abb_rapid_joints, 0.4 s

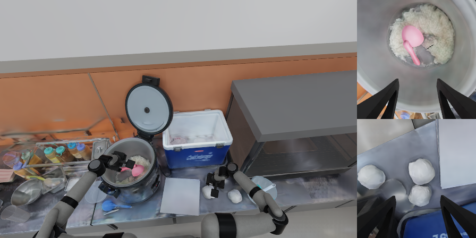R joints -36 77 -42 -111 -33 -48 -67, 362 -277 214, -6 2 -100, 32 95 0, 63. L joints -66 79 -53 -113 -2 4 -70, 458 287 400, 24 -8 -97, -92 31 -26, 53. Camera -40 -38 1305, 68 -3 -73, -6 -100 -2
T_ROB_R: MoveAbsJ [-35.9,76.8,-42.3,-110.7,-32.7,-47.9,-67.1], vmax, fine, tool0;
T_ROB_R: g_MoveTo 62.8;
T_ROB_L: MoveAbsJ [-65.8,78.8,-53.5,-112.7,-2.4,3.8,-69.7], vmax, fine, tool0;
T_ROB_L: g_MoveTo 52.7;

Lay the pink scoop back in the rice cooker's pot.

T_ROB_R: g_MoveTo 63.4;
T_ROB_L: MoveAbsJ [-65.9,78.6,-53.7,-112.8,-2.1,4.3,-70.3], vmax, fine, tool0;
T_ROB_L: g_MoveTo 54.1;
